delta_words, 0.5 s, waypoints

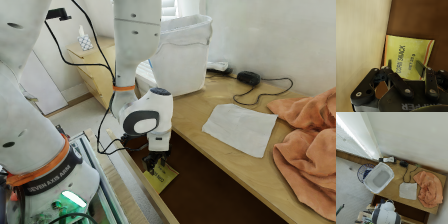R -134 589 390, -21 96 -16, 65 26 72, 60. Camera 423, -9 61 79, 99 15 0

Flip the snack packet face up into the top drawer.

R down 2 tipaway 0 close 1
